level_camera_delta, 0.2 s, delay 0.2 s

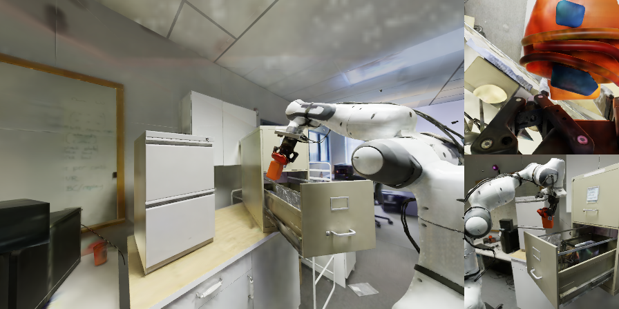R 269 46 776, -41 91 6, -66 -34 67, 58. Camera 545, 0 -2 100, 100 3 0

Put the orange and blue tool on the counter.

R443518498496489503461
